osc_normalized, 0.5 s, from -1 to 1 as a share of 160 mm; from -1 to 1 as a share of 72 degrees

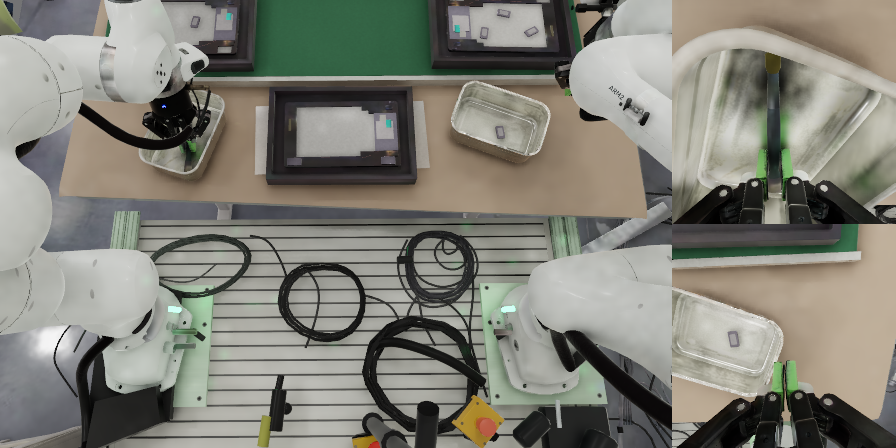R 381 -426 160, 18 0 -98, 0 -100 0, 0. L 337 318 18, -26 -1 -96, 4 -100 0, 9. Camera -144 10 973, 31 0 -95, 0 -100 0

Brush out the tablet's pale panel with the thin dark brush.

[0.000, 0.000, 0.000, 0.000, 0.000, 0.000, 1.00, 0.003, -0.044, 0.337, 0.019, -0.008, 0.021, 1.00]
